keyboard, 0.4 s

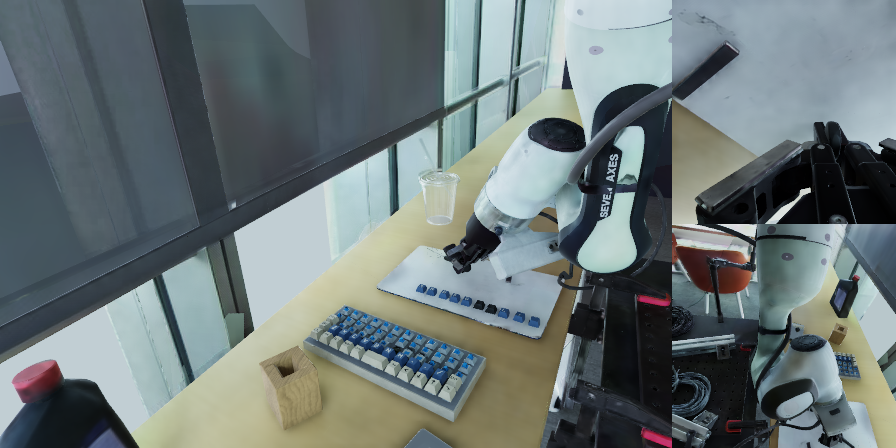R 207 425 693, -21 85 49, -92 0 -39, 8. Camera 450, -4 41 91, 100 9 0

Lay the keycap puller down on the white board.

> x7
